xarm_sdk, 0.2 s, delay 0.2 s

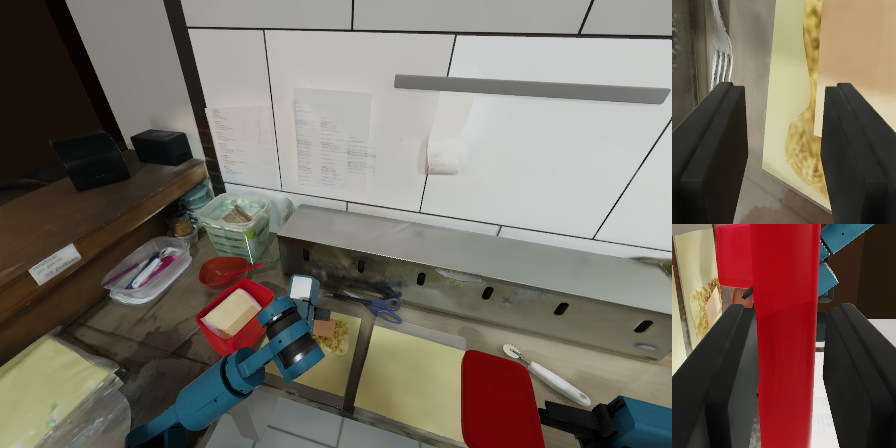R 267 -357 158, 28 96 0, -1 0 100, 19. L 514 61 98, 61 -9 -79, -78 12 -62, 21. Base. Camera 58 1 689, 81 0 -58, 0 -100 1
right.set_servo_cartesian([266.6, -356.7, 157.8, 89.8, 0.4, 163.8])
right.set_gripper_position(222)
left.set_servo_cartesian([514.3, 60.8, 97.6, -141.9, 0.1, -98.9])
left.set_gripper_position(253)
base.move(0.0, 0.0, 0.0)

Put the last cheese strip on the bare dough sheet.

right.set_gripper_position(78)
left.set_servo_cartesian([517.4, 75.3, 105.3, -143.9, -1.0, -93.8])
left.set_gripper_position(246)
base.move(-0.2, 0.2, 0.0)
